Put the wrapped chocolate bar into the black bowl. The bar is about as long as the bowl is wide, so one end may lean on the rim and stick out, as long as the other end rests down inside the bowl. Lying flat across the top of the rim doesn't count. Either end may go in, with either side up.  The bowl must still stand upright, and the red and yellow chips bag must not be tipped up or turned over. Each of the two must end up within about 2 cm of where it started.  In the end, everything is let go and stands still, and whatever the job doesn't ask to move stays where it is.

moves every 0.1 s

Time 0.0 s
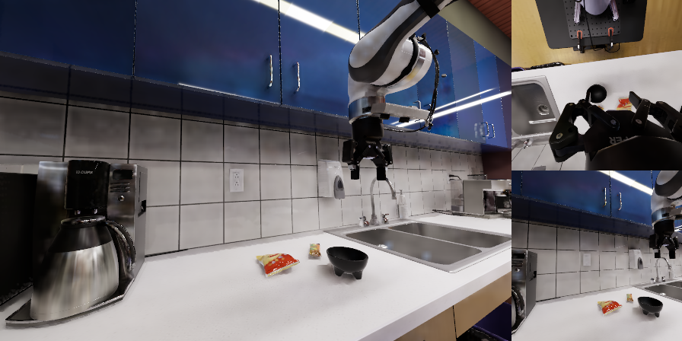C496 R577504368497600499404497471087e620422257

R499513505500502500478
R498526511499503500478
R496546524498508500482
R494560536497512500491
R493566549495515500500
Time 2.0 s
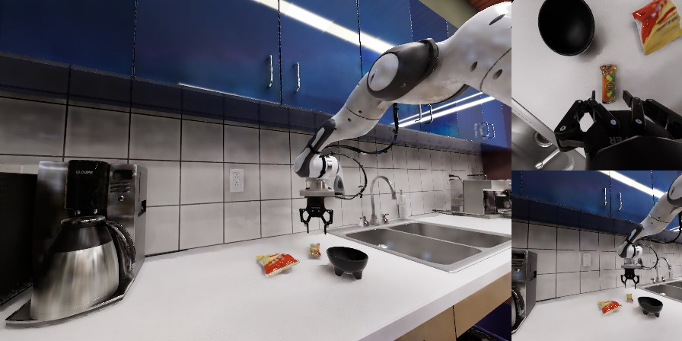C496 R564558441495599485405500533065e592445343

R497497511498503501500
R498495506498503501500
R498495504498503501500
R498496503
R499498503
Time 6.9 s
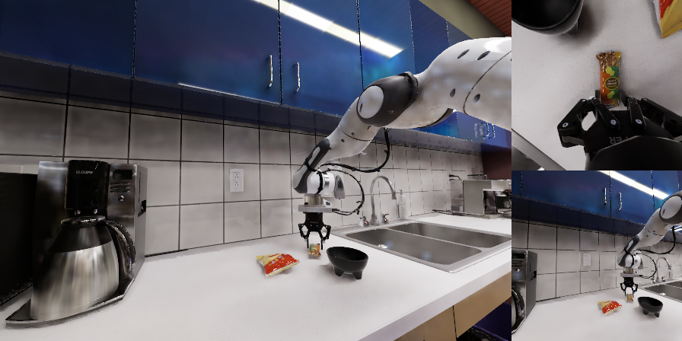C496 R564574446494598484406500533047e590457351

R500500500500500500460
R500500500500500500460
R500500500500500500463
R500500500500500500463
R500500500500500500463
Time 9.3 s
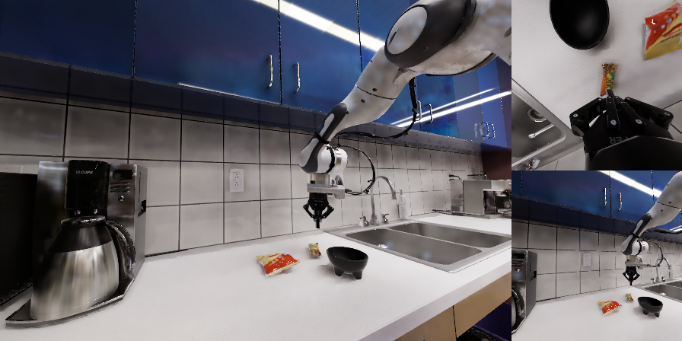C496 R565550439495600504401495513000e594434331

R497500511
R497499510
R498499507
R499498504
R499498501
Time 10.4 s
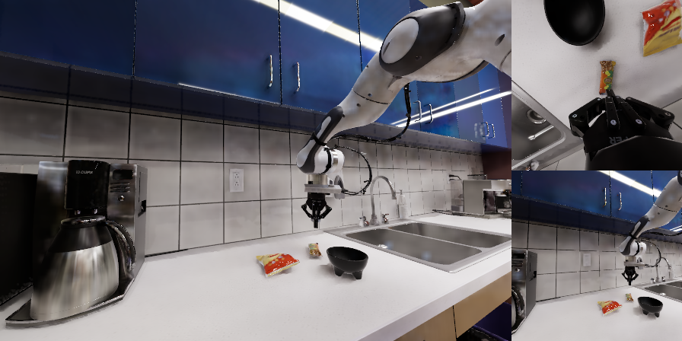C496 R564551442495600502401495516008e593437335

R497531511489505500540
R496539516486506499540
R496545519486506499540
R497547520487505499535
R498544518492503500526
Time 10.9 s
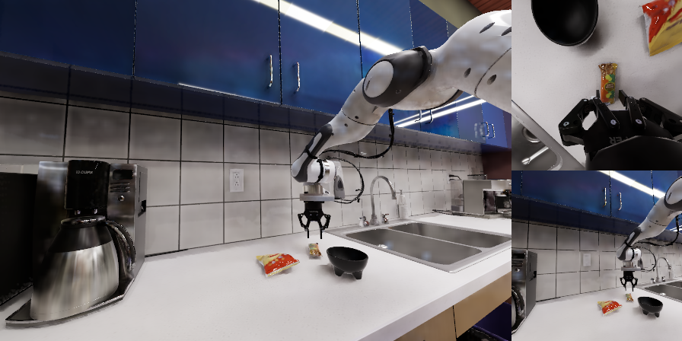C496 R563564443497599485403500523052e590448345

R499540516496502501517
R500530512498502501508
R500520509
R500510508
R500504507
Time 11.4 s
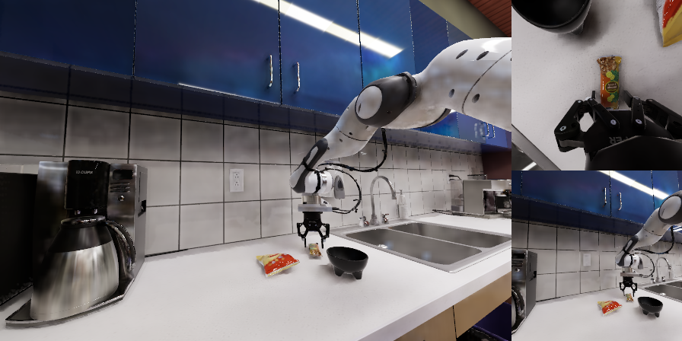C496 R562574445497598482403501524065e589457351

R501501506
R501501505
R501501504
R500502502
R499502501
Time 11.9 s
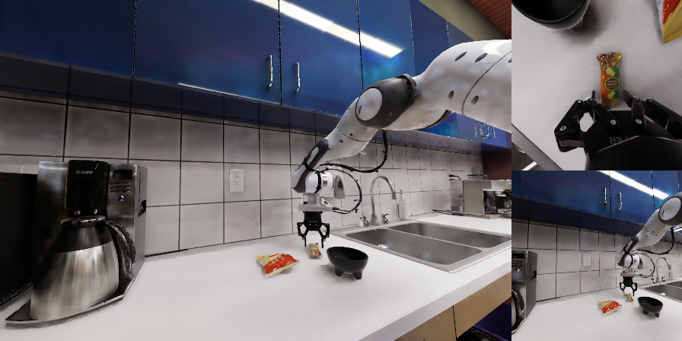C496 R563574446496598483403500525065e589458351

R498501500
hold
hold
hold
hold
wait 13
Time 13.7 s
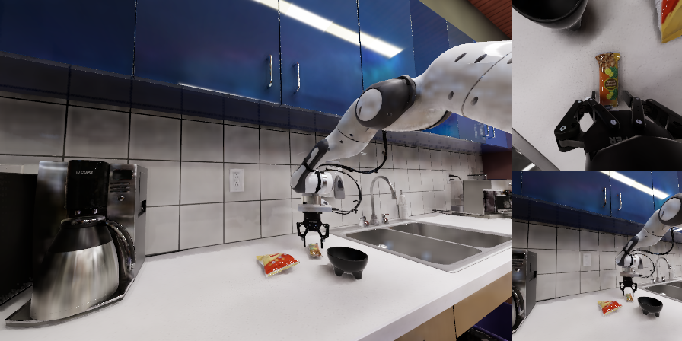C496 R562574447495598483403500525065e590458352

R501500499500499500460
R501500499500499500460
R501500499500499500460
R501500499500499500460
R501500499500499500460
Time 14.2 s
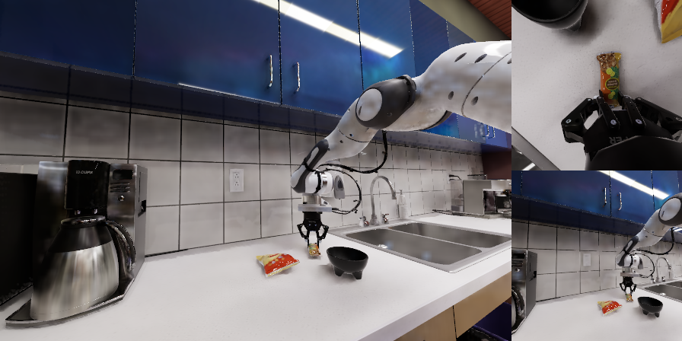C496 R562574447495598483403500525035e590458352

R501500499500499500465
R501501498500499500467
R501501499500499500467
R501501499500499500467
hold
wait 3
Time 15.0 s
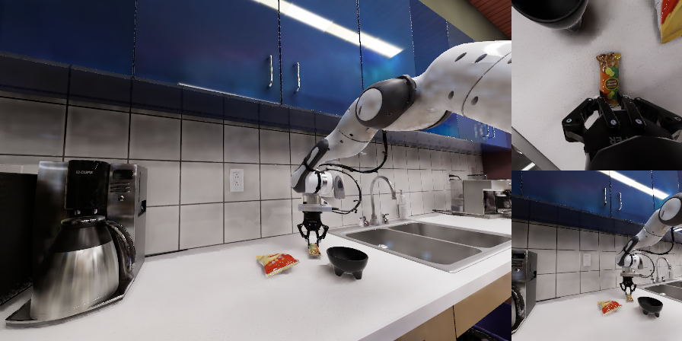C496 R562574447495598483403500525033e590458351

hold
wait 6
R501487498
R501473497
R503449490505497499490
R504428483509494499490
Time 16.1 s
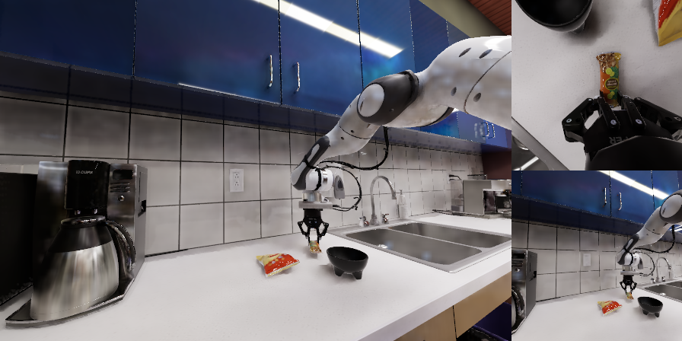C496 R563568446496599484403500522033e591454348

R506425470516488500490
R506430460522484500490
R508446447525482500490
R509460439526481500490
R511473432526480500490
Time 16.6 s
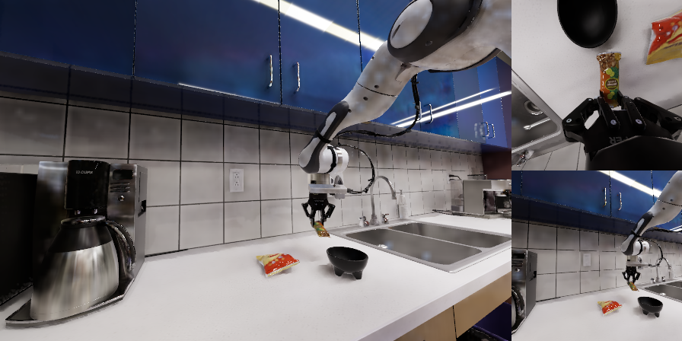C496 R565548436497599511400497501033e595431327

R513481430527480500490
R513487432525482501490
R512490435522484501490
R510491447517488501490
R507490460513491501490
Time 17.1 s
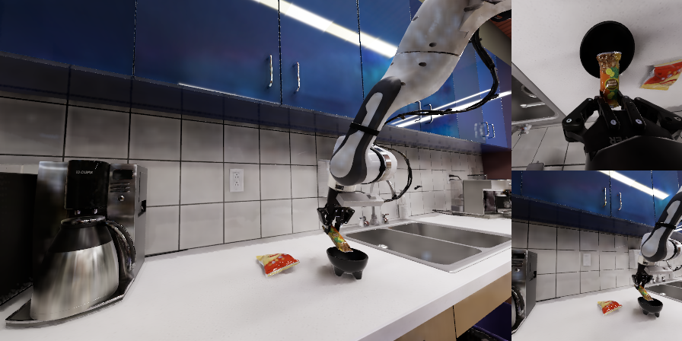C496 R570548415492594534402499480033e602420306

R505488479509495501490
R503486494506498501490
R502486504505500501490
R502486510504500501490
R502487511503501502490
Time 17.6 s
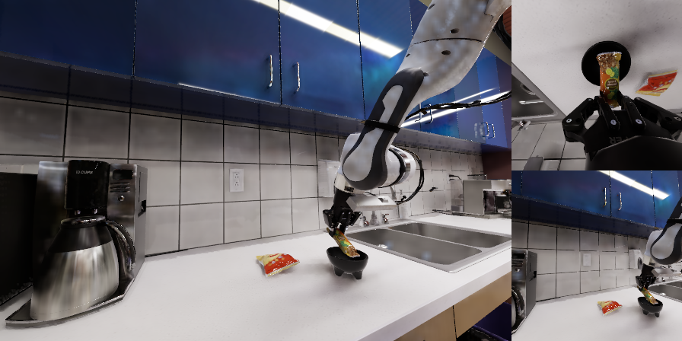C496 R571548407490592538403500474033e604419300

R502488511503501502490
R501490509503501502490
R498493507
R497496504
R497499502
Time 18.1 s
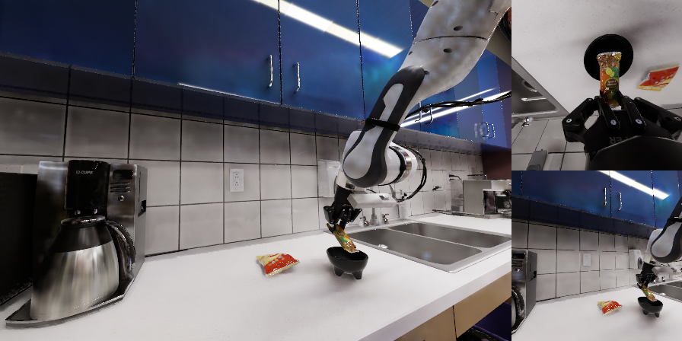C496 R571545409489591541403500475033e605419299

R497500502
R498500502
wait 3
R500502500
R500502500
R500502500
R500502500
R500502500
hold
hold
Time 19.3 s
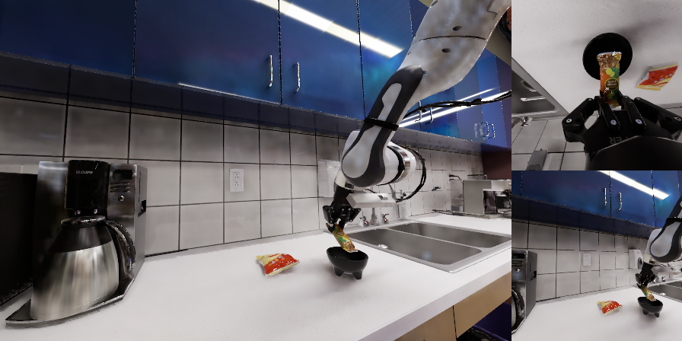C496 R571545410489590541403499475033e605419299

hold
hold
hold
R501513499
R502526498
R502533498500501500490
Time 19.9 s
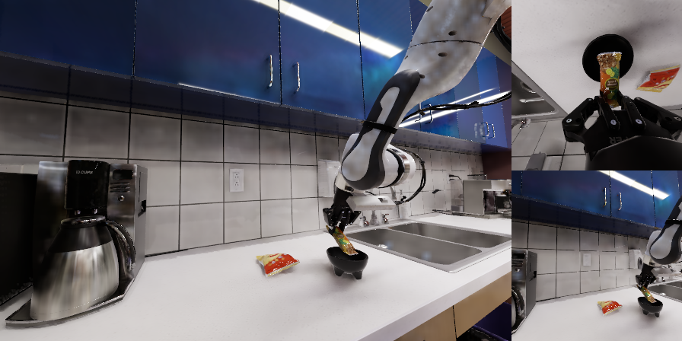C496 R571547410489591540403499475033e604419301

R502535498
R501529498
R499521498
R497511498
R497504499
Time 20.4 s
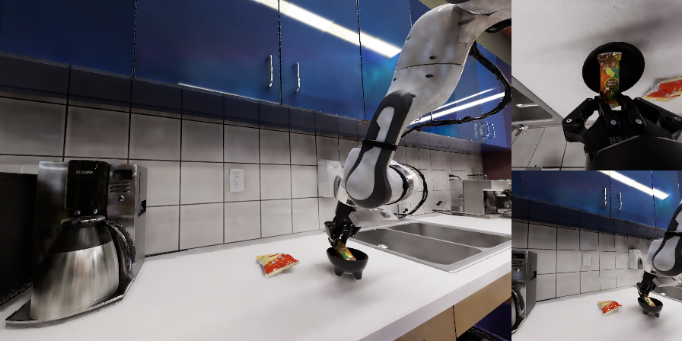C496 R572558409490591540403500475033e601422310

R497500499
R498498500
R498498500
R498498499
R499499499
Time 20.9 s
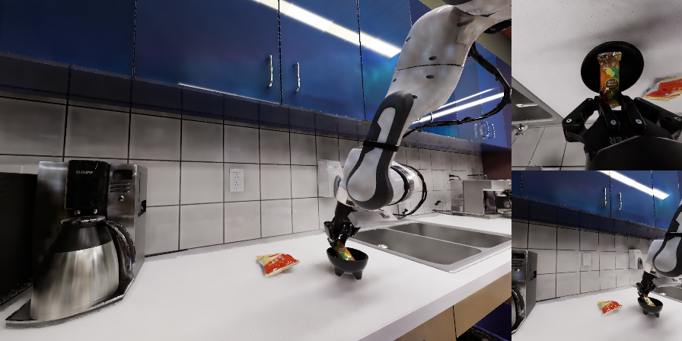C496 R571558409490591540403500475033e601422310

hold
hold
R500501498
R501501498
R501501498
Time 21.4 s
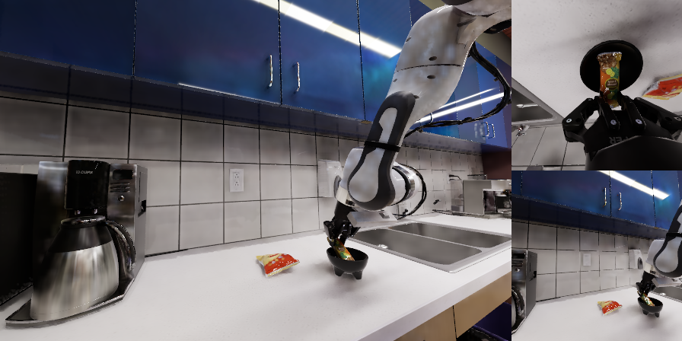C496 R571558409489591541403499476033e601422310

R501501498
R501500498
hold
hold
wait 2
R500499500500500499533
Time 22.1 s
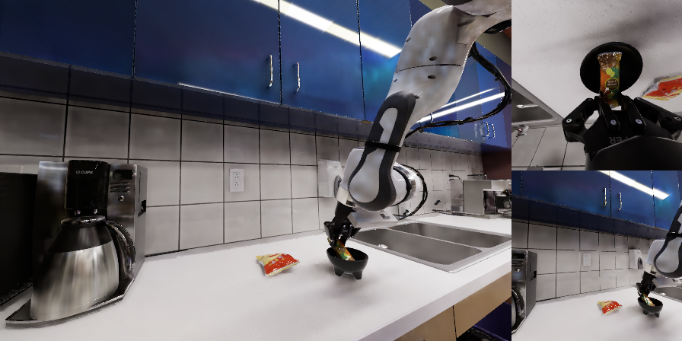C496 R571558409489591541403499476033e601422310

R500499500500500499533
R499499500500500500533
R497499499499500500525
R497499500499500500516
R499499500499500500507
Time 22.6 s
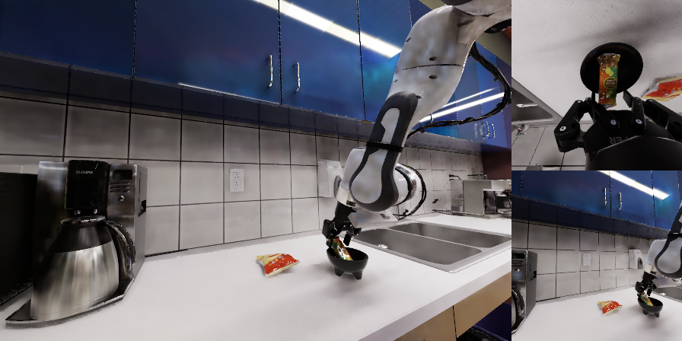C496 R571558409490591541403500475066e601422310

hold
hold
hold
hold
hold
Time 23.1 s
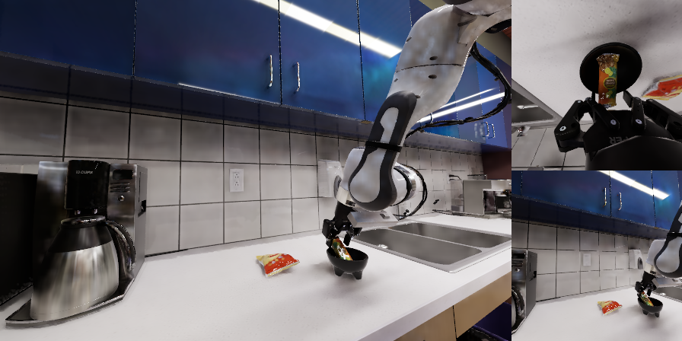C496 R571558409490591540403499477066e601422310

hold
hold
R501487497
R502474493
R502455492
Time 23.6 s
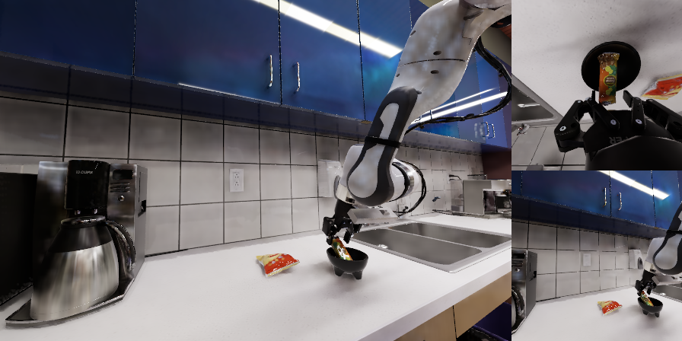C496 R572556409490591540403500476066e602421308

R502441491
R501445491
R501454491
R500474492
R500490493
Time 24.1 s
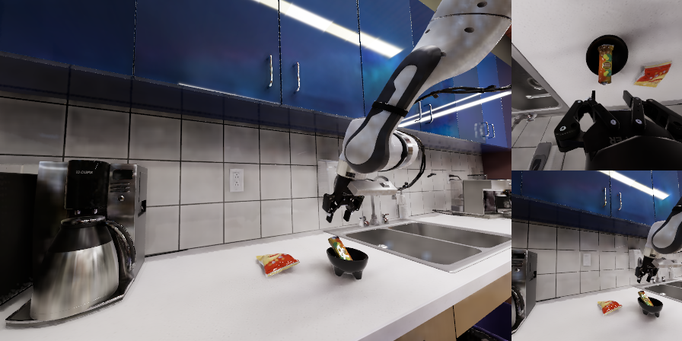C496 R572536408490591540403500476066e609417291

R499501494
R499506495
R499506495
R499505496
R499504497
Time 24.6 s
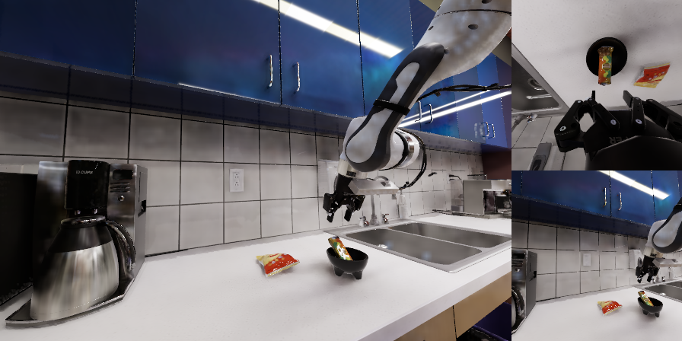C496 R572537407490591540403500476066e609417290

R499502499
R498501500
hold
hold
hold
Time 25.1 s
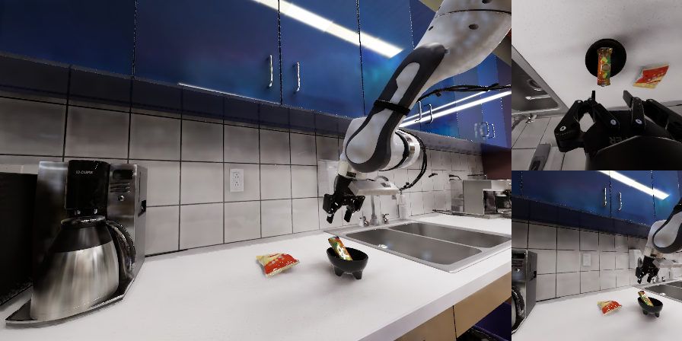C496 R572537406490591540403500476066e609417290

hold
hold
hold
hold
hold
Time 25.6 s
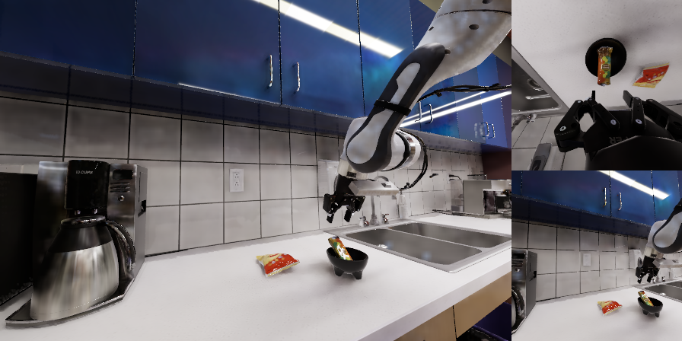C496 R572537406490591540403500476066e609417290

hold
hold
hold
hold
hold
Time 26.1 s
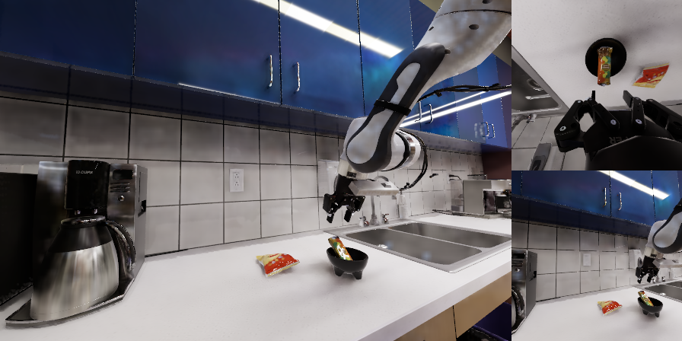C496 R572537406490591540403500476066e609417290

hold
hold
hold
hold
hold
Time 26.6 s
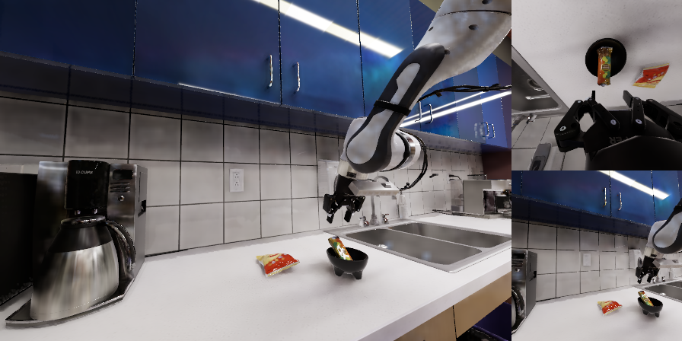C496 R572537406490591540403500476066e609417290

done
